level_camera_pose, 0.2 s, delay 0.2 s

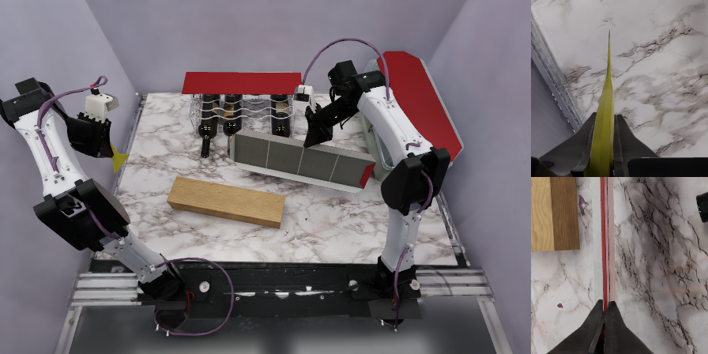R 121 649 482, -74 67 -6, 21 32 92, 2. L -435 624 434, 21 87 46, 92 -1 -39, 7. Camera 852, 0 87 49, 100 0 0
R530662370426567494521532592002 L391656358521587546592499461007

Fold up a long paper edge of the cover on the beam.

R530656366426566487520540589000 L391656358521587546592499461000
